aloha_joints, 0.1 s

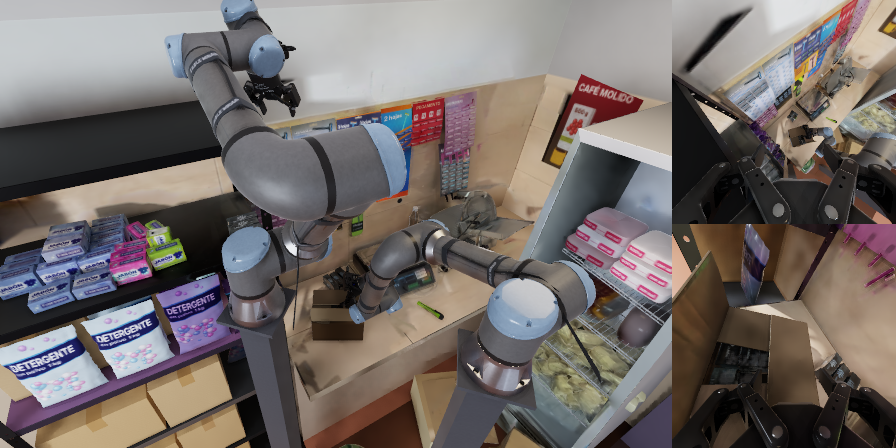R joints -42 -198 -56 19 112 -59, 520 215 -489, 9 64 -76, 90 27 33, 88. L joints -44 -53 -111 -86 71 41, 369 364 406, 46 -1 -89, 1 -100 2, 88. Camera -538 -82 748, 77 23 -60, 29 -96 0
[-0.772, -0.924, -1.944, -1.509, 1.232, 0.723, 1.00, -0.740, -3.460, -0.982, 0.337, 1.948, -1.030, 1.00]

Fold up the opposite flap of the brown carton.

[-0.772, -0.924, -1.944, -1.509, 1.232, 0.723, 1.00, -0.712, -3.504, -0.906, 0.309, 1.912, -1.011, 1.00]
